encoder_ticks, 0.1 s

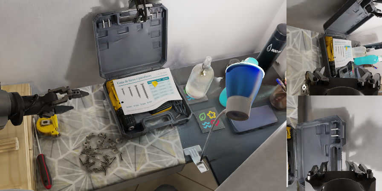R joints 67 73 -140 92 91 -23 -4, 637 -281 245, 48 -16 -86, 81 -28 51, 46. L joints -27 -70 119 -53 -129 29 62, 514 9 162, -15 -87 -47, -35 -39 85, 89. Camera 84 256 901, 37 -45 -81, -65 -75 11
2811,2878,453,3100,3082,1786,2008,46,1740,1246,3403,1440,577,2381,2750,89

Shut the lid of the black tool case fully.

2825,2878,457,3129,3097,1776,2027,41,1740,1246,3404,1441,579,2381,2751,89
